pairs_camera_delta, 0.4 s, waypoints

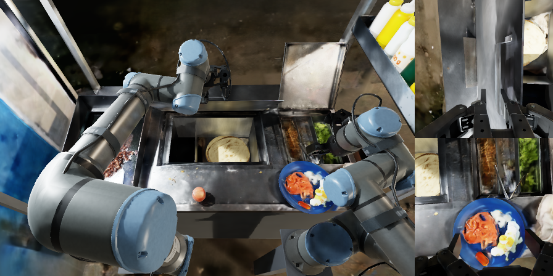R 417 59 818, 2 31 95, 100 0 -2, 88. L -5 -174 909, 12 19 97, 0 98 -19, 21. Camera 1181, -2 -55 -83

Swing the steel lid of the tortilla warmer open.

R: position x=-1 y=+11 z=+8 rotation rx=-1.1 ry=+0.1 rz=-0.1 | L: position x=-1 y=-28 z=+2 rotation rx=-3.2 ry=+1.4 rz=-0.4 grip=-1
